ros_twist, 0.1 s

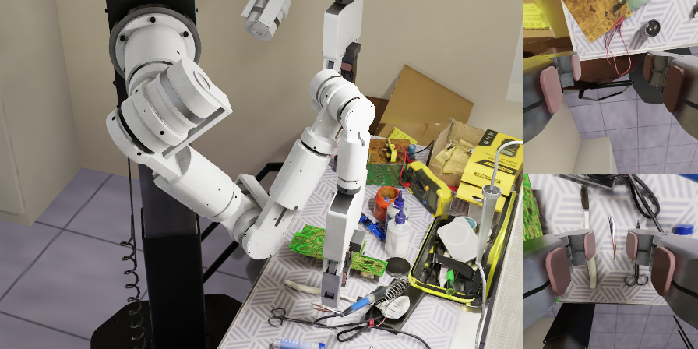R 331 -388 58, -4 2 -100, -49 -87 0, 54. L 462 215 151, 0 0 -100, -61 -79 0, 101. Base. Camera 4 -1626 1310, 11 80 -60, 99 -14 0

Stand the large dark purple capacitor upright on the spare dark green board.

right_twist: {linear: {x: 0.132, y: 0.097, z: 0.106}, angular: {x: -0.05, y: -0.02, z: -0.32}}
right_gripper: {position: 0.094}
left_twist: {linear: {x: -0.011, y: -0.129, z: -0.033}, angular: {x: 0.00, y: -0.01, z: 0.26}}
left_gripper: {position: 0.101}
cmd_vel: {linear: {x: 0.000, y: 0.000}, angular: {z: -0.01}}
